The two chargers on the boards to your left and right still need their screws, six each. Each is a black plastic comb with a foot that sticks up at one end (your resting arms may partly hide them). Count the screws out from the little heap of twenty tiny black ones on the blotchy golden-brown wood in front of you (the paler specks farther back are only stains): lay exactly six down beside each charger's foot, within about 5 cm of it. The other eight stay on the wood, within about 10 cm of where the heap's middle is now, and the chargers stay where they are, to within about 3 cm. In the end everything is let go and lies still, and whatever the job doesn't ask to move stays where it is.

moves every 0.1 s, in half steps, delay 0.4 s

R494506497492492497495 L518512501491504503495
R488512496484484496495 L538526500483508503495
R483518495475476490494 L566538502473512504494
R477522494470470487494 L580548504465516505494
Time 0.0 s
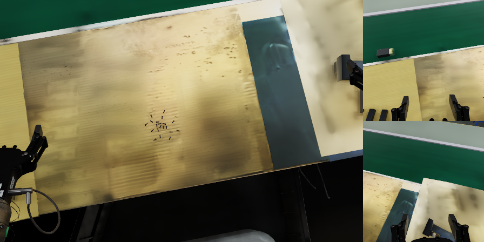C580 R570690313465556575590498543070e593683188 L432696283497559581600501503071e423682156

R476520496470468487494 L586548509465520507494
R478522497468468487494 L576554506461520514494e439452622
R480522497468468485494 L582556505461520514494e468456627
R482520497470468485494 L580552508463520515494e499460625
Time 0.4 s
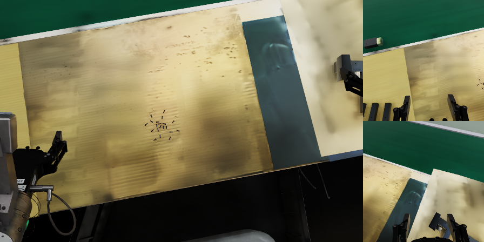C580 R567694311458567561583502556064e601678196 L442703282501571570600502497064e423683164

R482520497468468487494 L577548510466520513494
R482520499468468485494e509416597 L579548510466518511494
R482518501470468485494e493416596 L582550509464518509494e523424629
R486516502470468485494 L569546513466518513494e548430619
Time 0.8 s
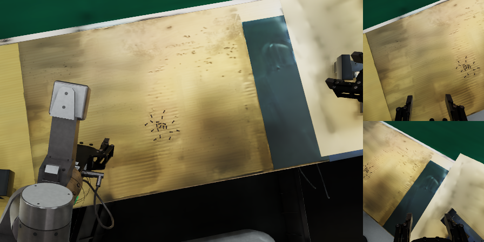C580 R561700308453583531568511573055e612665213 L459715281505588547598504482056e415675187

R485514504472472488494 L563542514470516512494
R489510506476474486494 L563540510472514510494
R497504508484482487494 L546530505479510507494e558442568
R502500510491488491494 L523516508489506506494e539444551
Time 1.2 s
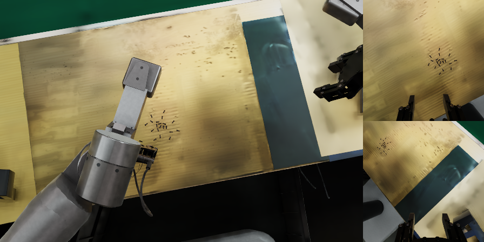C580 R555706305457590497550526583047e613649231 L477726281505598520595502468048e421665210

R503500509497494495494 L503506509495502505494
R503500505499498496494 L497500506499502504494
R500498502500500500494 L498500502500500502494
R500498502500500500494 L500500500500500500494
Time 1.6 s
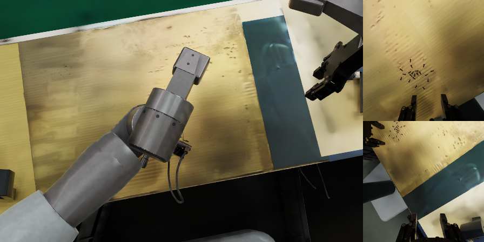C580 R552709304464590476538537585039e606633246 L489733282502600502591499459040e433655225

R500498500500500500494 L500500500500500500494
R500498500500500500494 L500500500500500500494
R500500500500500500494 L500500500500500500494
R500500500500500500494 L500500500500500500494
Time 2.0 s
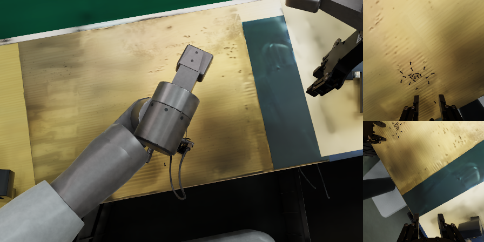C580 R552709305466591474537538585031e604630249 L489734282499600500591501459033e435652228

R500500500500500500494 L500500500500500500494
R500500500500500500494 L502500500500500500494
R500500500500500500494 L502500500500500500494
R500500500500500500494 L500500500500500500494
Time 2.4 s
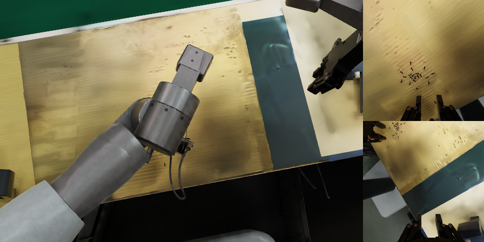C580 R552709305466591474537538585023e603630249 L489734282499600500591501459025e435652228

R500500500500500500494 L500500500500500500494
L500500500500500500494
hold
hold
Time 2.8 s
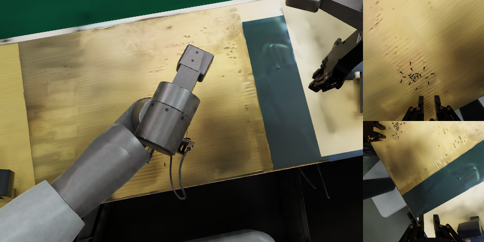C580 R552709305466591474537538585015e603630249 L489734282499600500591501459017e436652228

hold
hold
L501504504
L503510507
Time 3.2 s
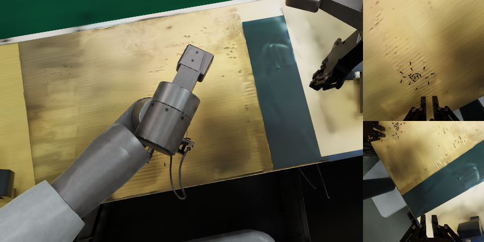C580 R552709305466591474537538585010e603630249 L489734282499600500591501459011e436652228

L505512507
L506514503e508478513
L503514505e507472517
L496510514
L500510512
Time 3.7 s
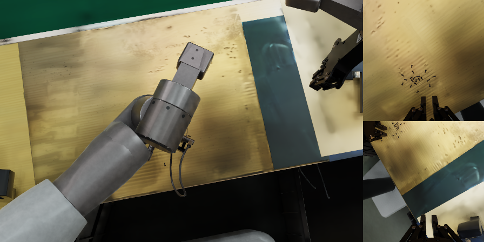C580 R552709305466591474537538585010e603630249 L489735284499600501591501459011e437652228

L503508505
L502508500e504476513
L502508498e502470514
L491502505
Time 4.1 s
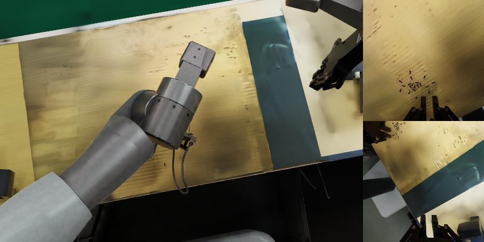C580 R552709305466591474537538585010e603630249 L490737285500600501591501459011e439648230

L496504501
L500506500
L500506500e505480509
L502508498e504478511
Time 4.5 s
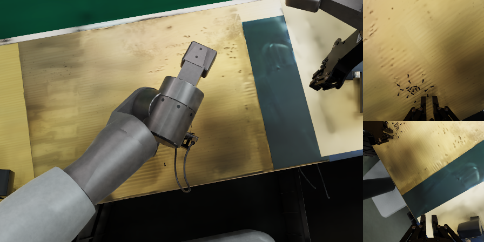C580 R552709305466591474537538585010e603630249 L491739285500600500591500459011e440645232

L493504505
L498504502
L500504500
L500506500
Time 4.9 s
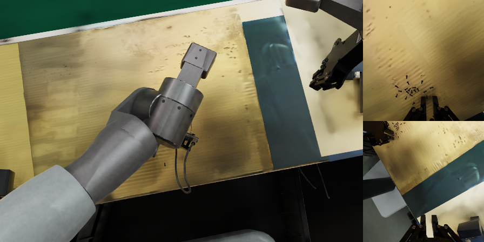C580 R552709305466591474537538585010e603630249 L491740285500600500591500459011e440644233

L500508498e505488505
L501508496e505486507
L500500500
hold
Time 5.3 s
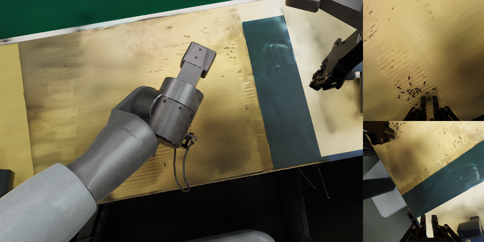C580 R552709305466591474537538585010e603630249 L491740286499600500591501459011e441642233

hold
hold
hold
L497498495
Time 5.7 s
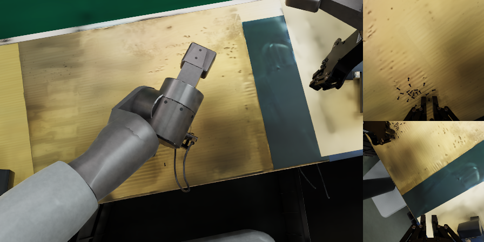C580 R552709305466591474537538585010e603630249 L491741286500600500591500459010e441641234

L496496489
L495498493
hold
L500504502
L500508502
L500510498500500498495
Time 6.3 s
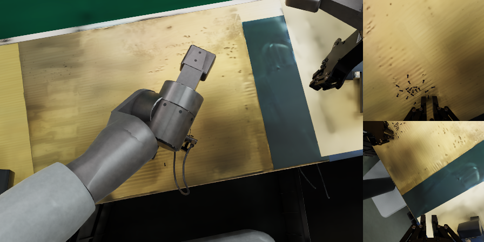C580 R552709305466591474537538585010e603630249 L490741284499600500591501459010e441640234

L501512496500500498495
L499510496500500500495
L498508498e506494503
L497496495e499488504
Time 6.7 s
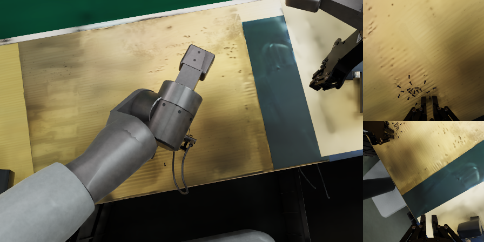C580 R552709305466591474537538585010e603630249 L490741285500600501591501459008e440640234

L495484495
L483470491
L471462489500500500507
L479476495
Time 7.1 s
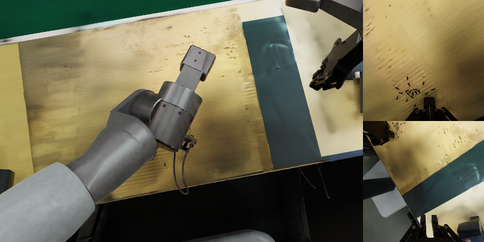C580 R552709305466591474537538585010e603630249 L491741285500600501591500459001e440640234

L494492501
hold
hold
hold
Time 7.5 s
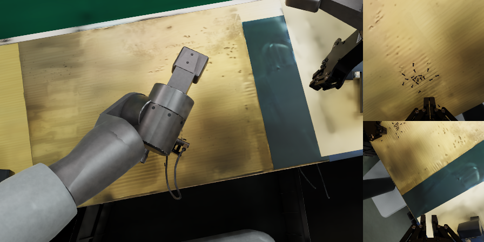C580 R552709305466591474537538585010e604630249 L487736282500600500591500459001e435636234

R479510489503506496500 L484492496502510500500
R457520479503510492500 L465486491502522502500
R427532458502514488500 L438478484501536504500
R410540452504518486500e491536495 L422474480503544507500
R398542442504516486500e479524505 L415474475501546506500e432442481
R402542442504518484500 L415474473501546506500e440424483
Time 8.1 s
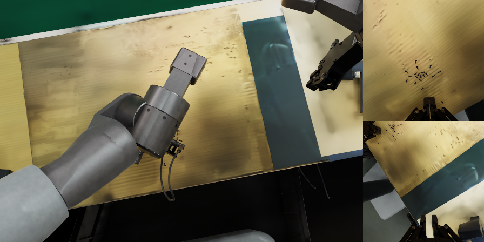C580 R550710304468592477541535584010e604631248 L484735282499600501589501454001e431635233

R406546443505520481500 L406476477505546509500
R400550442506524477500e437506529 L411480476503546509500
R387556430506528475500e418520532 L411484474501546508500
R377562420506530473500e396524532 L409486476503546509500
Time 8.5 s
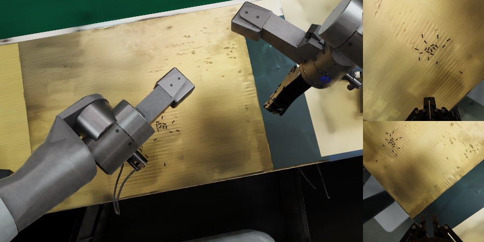C580 R533718296473595484556529578010e601635248 L469730278497600504569505428001e419627230

R372566409505532468500e376530531 L407490473503546509500
R373570404503532466500e357538524 L409492474501546508500
R383564407501530468500e354546512 L417494477501540506500e451480450
R397554419502522474500e367550496 L422496478503536507500e446496445
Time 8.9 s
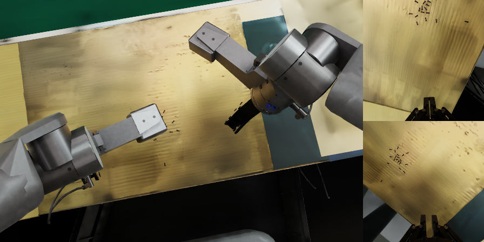C580 R518724291478597492567520571010e593636252 L452727274494599509539511408001e409613225

R431534449502510488500 L450502480502524502500
R461520476501508494500 L468500485500514502500
R481510491 L485498494500508502500e484508483
R491504493 L494500497e488512488
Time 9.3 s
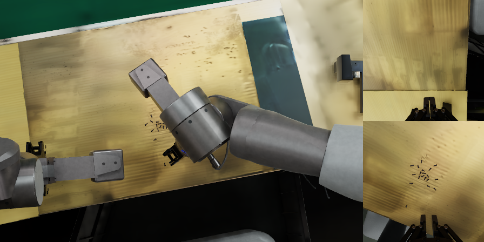C580 R496734278496600499583504556010e572641256 L434725270492599514505514401001e401604217

L503502496
hold
hold
hold
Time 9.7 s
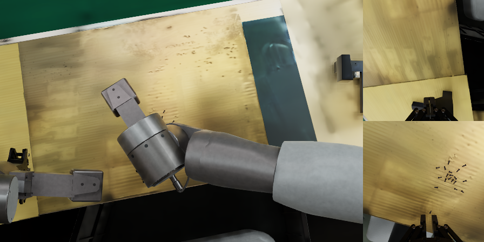C580 R489738273500600500585500552010e561645254 L428725268492598515494515401001e397604212

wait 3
R502506500
R504512503
R506514503
R506514501
R504510501e505520491
R504508501e505520491
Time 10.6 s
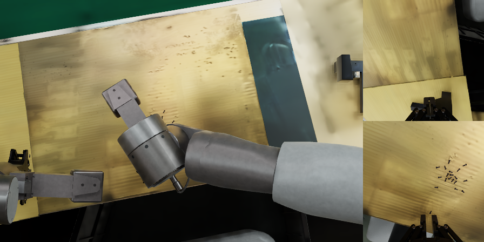C580 R489739273500600500586500552010e561646254 L428725267492599515495515401001e396605211

R500506498
R502504500
R500504502
R500504502
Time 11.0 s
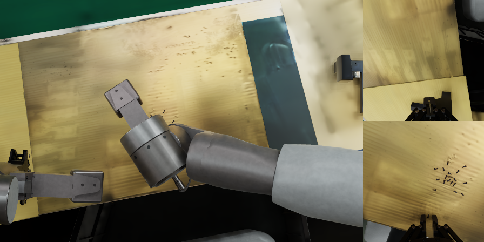C580 R490741273500600500585500552010e561648253 L428725267492599515495515401001e396605211

R500500500
hold
hold
hold
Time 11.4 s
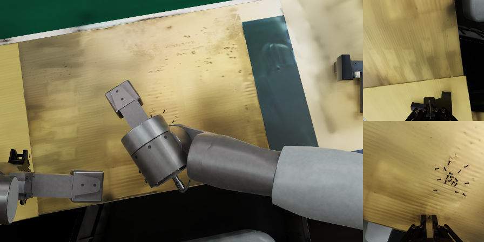C580 R489742273500600500585500552009e561649253 L428725267492599515495515401001e396605211

R500502502 L501532496
R501506504 L503564494
R502508502500500502495 L495572493e493566503
R502510500500500500495 L490562496e487566492
R504508499 L490540496
R504508499 L494520497
R504496499e507510495 L498502502500500498514
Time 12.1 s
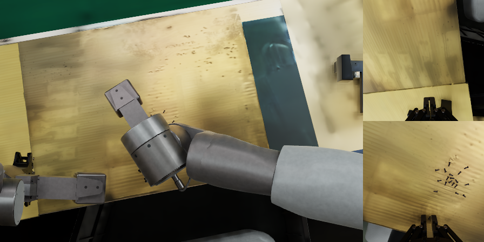C580 R489742274500600500585500552007e561649253 L428733267492598516494515401001e397610213

R506482499e510506498 L500496502500500498508e487518482
R517470497 L500496502e485522479
R529462498 L504500499
R521474505 L504486501
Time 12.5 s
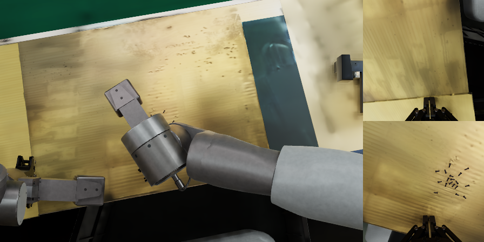C580 R489742274500600500585500552003e561649253 L426740266492599515495514401003e395618212

R505490507 L502476500
R499496504 L503460505
R499496504 L506454503e487488482
R499496504 L503468505e490498484
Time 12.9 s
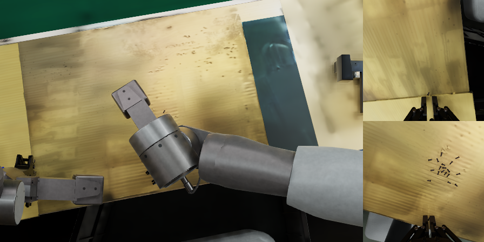C580 R493737273500600499585500552003e566649253 L426739266493599514495514401009e393620209

R499498504e499488506 L503488505
R499498504e499490506
R501498504
hold
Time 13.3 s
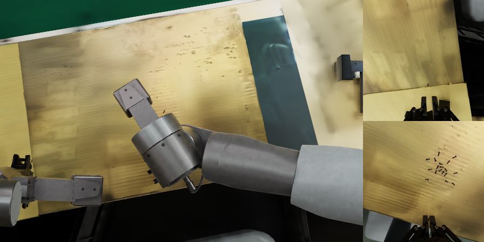C580 R494737273500600499585500552003e567649253 L427732266492599514495514401009e392617207

hold
hold
R522494516500490500500 L519500507500494500500
R546488531500480498500 L539498512498488498500
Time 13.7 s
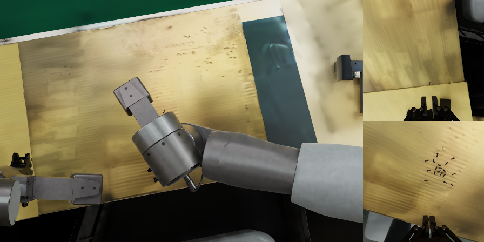C580 R494736273500600500585500552003e567647254 L427731267493599515495514401009e392618207

R578480557503472494500 L567498523497482495500
R593474567505464493500 L578498530497476495500
R602474574505464493500 L588500534497476493500
R600474572503464494500e552428514 L586502532497474493500
R600478570503464494500e541400521 L584504531497474495500
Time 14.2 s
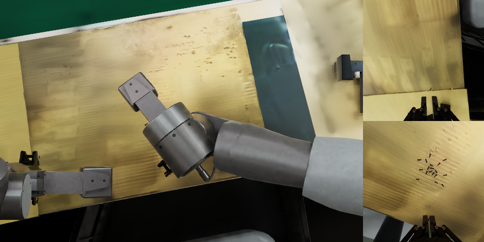C580 R501734279501600500577499564003e572644255 L434731268492599512505512401009e395620211

R615474582507456491500e536390516 L587508530497474495500
R628476589506452489500e533392509 L588512530497474493500
R638478590506450489500e526398504 L589514528495474493500
R645480593504448486500e524414500 L587518530495474493500
